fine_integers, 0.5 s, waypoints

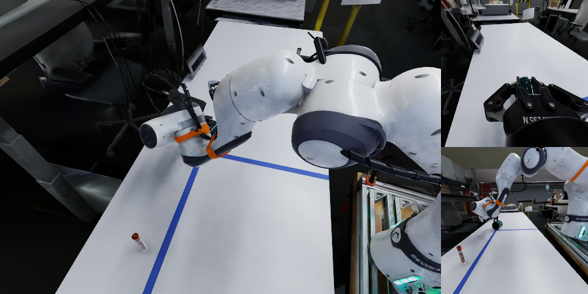R 683 -276 127, -10 -85 -51, -99 12 -1, 37. Camera 381 341 774, 23 -59 -77, -93 -36 0
68299,-27644,12745,14733,-16793,8520,3684

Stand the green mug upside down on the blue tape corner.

65701,-26410,12119,17968,-20258,4753,3740
